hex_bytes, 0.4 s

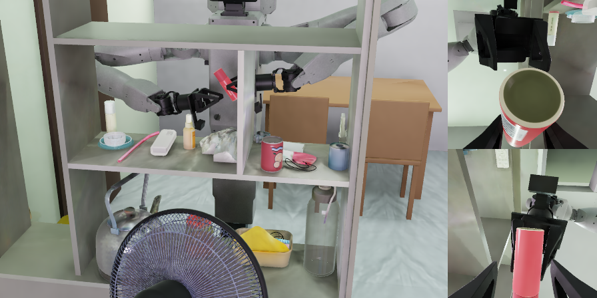R -21 559 1854, 93 -20 -29, 30 -1 95, 50. L 21 510 1847, -99 10 8, -7 5 -100, 37. Camera 1066, 0 37 93, 100 0 0

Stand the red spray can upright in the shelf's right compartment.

7CD80688E7BB7EC7ED6FD82A7FC7FE7F18127FAC11
